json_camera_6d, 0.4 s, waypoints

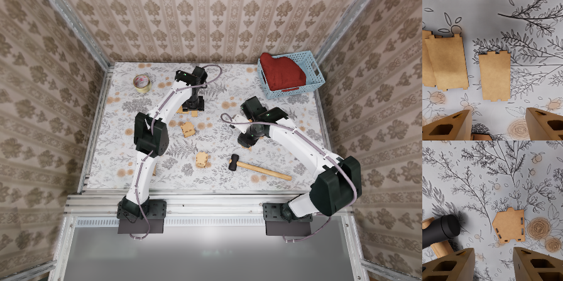R 146 -9 790, -16 23 96, 59 -76 28, 29. L -83 -150 899, -1 25 97, 100 -3 2, 44. Camera 850, 1 -33 -94
{"right": {"position": [0.146, -0.009, 0.790], "rotation": [-0.791, -0.612, 0.015, 0.591, -0.758, 0.276], "gripper": 0.029}, "left": {"position": [-0.083, -0.150, 0.899], "rotation": [-0.031, -0.968, 0.249, 0.999, -0.027, 0.021], "gripper": 0.044}}

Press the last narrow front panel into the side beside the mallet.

{"right": {"position": [0.146, -0.009, 0.790], "rotation": [-0.791, -0.612, 0.014, 0.591, -0.758, 0.276], "gripper": 0.028}, "left": {"position": [-0.082, -0.151, 0.903], "rotation": [-0.036, -0.970, 0.242, 0.999, -0.033, 0.019], "gripper": 0.043}}
